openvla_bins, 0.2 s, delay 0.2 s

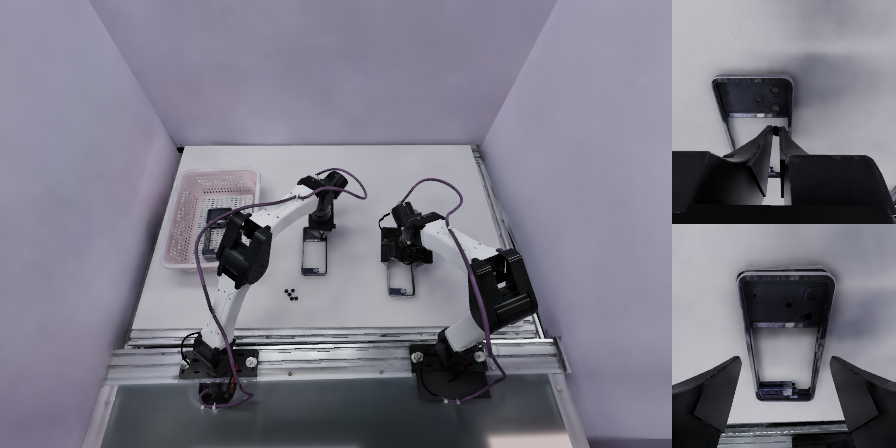R 199 114 1008, 1 28 96, 100 4 -2, 91. L -45 27 1061, -1 28 96, 100 -1 2, 9. Camera 961, 1 -52 -85

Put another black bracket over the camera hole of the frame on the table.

128 128 128 128 128 128 255 127 129 138 127 126 126 0
